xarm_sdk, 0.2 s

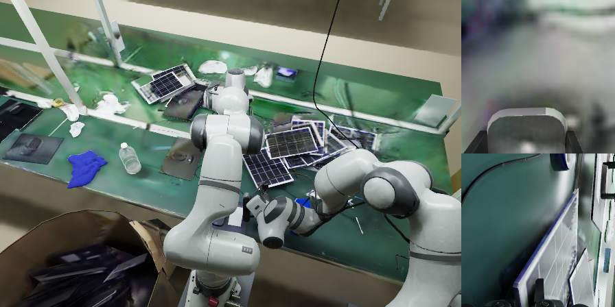R 441 217 27, 86 29 -42, 40 14 91, 15. L 709 427 38, -5 -3 -100, 6 -100 3, 65. Camera -236 155 1135, 58 18 -79, 30 -95 0
right.set_servo_cartesian([441.1, 216.6, 27.5, 115.1, 0.3, 108.7])
right.set_gripper_position(141)
left.set_servo_cartesian([709.0, 426.6, 38.3, 178.2, 2.8, 3.3])
left.set_gripper_position(622)

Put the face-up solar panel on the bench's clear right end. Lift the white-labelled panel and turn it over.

right.set_servo_cartesian([422.6, 208.6, 24.6, 115.7, 0.2, 108.8])
right.set_gripper_position(2)
left.set_servo_cartesian([702.1, 427.0, 76.4, 175.9, 3.0, 3.2])
left.set_gripper_position(240)
